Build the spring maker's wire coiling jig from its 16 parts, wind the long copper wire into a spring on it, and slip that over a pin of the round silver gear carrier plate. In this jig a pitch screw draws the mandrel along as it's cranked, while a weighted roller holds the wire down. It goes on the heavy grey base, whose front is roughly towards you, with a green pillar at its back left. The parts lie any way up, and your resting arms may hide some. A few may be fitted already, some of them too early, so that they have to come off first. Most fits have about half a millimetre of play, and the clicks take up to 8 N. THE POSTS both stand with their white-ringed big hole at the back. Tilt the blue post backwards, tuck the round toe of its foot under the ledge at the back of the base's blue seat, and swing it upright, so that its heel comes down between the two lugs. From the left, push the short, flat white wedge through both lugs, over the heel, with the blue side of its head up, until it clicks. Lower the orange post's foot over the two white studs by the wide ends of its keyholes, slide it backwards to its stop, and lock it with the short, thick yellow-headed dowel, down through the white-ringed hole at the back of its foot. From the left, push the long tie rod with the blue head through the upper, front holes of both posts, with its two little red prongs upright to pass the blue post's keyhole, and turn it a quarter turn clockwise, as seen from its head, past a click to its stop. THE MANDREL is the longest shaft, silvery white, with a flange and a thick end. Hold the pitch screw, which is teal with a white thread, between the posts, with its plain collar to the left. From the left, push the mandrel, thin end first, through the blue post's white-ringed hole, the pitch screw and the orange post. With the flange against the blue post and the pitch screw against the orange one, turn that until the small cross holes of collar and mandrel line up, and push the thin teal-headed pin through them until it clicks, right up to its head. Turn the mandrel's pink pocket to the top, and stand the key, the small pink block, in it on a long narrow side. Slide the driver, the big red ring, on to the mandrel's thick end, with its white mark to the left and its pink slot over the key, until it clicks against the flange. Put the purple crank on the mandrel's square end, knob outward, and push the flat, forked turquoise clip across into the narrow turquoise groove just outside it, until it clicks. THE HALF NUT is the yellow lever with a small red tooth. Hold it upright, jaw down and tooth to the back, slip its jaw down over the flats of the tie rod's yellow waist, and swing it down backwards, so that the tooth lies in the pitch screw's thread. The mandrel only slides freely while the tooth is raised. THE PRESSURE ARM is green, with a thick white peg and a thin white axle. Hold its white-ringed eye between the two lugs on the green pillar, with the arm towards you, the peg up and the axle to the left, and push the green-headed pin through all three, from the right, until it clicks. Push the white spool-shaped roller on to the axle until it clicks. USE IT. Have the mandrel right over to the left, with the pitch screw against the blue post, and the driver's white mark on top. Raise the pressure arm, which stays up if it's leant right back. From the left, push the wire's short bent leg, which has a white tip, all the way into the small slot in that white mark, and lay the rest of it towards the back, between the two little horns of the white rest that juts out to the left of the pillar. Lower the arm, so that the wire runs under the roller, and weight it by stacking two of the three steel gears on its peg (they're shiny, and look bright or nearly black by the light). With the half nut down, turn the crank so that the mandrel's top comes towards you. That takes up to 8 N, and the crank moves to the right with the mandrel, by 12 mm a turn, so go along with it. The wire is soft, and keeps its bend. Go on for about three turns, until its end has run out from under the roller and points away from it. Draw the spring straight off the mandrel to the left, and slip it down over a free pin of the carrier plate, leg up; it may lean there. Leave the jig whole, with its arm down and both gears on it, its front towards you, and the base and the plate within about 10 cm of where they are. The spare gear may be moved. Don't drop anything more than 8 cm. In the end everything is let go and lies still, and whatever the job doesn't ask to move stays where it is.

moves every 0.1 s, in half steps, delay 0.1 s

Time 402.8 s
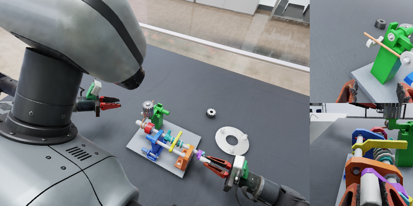C549 R546644315413500550550499587014 L468638372594524526531477408028

R492544492
R494558496
R502562510
R507562524
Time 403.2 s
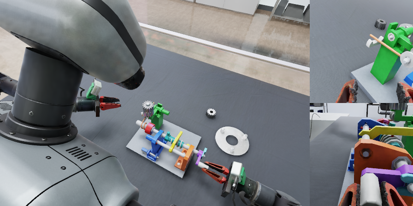C549 R546651312413499549549499587014 L468638372594524526531477408028

R517546542498502502490
R525534557
R530514567
R534498573
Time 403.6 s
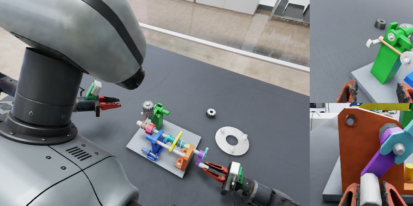C549 R549659317412498548548501588014 L468638372594524526531477408028

R532478569
R530462565502502496490
R529442555
R527422549506506500490
